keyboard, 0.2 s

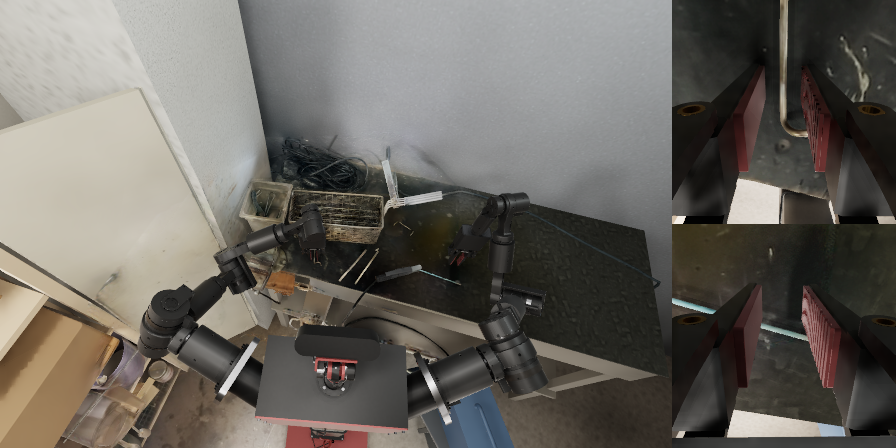R 480 1222 592, -3 100 -2, 100 2 -9, 25. L -56 1298 641, 1 100 5, 100 -1 0, 22. Camera 1314, 2 85 52, 100 -2 0

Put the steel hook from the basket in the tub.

L> r1 s1 x1
